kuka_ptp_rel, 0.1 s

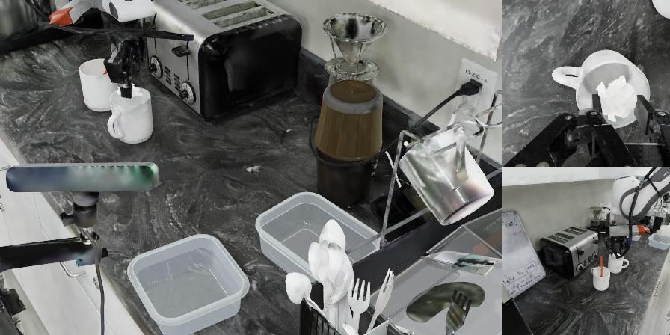R joints 15 9 -14 -127 3 136 49, 543 15 112, 0 0 -100, 78 63 0, 38. Camera 91 -1063 761, 45 66 -59, 83 -56 0

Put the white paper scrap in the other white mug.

PTP_REL {A1 0.09, A2 0.07, A3 -0.07, A4 -0.03, A5 0.04, A6 0.01, A7 -0.02}
GRIP(0.0)
